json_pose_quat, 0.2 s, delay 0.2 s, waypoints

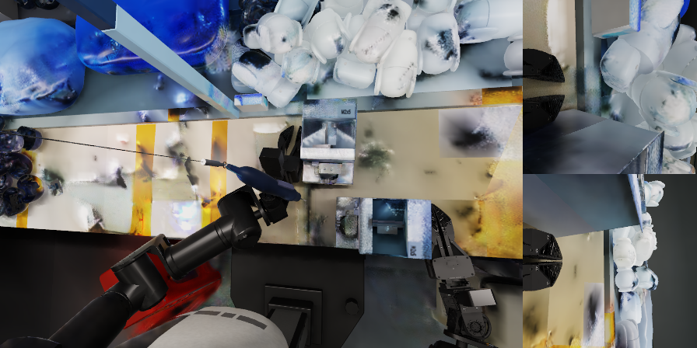R 281 -417 27, 96 17 -22, 16 -98 -7, 0. L 493 -78 11, 85 -13 -51, -11 -99 8, 16. Camera 309 -210 849, 7 27 -96, 2 -96 -27
{"right": {"position": [0.281, -0.417, 0.027], "rotation": [0.079, -0.781, -0.041, -0.618], "gripper": 0.000}, "left": {"position": [0.493, -0.078, 0.011], "rotation": [0.060, 0.867, -0.028, 0.494], "gripper": 0.016}}

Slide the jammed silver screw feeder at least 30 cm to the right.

{"right": {"position": [0.281, -0.416, 0.027], "rotation": [0.082, -0.780, -0.045, -0.618]}, "left": {"position": [0.487, -0.121, 0.019], "rotation": [0.072, 0.864, -0.030, 0.497], "gripper": 0.018}}
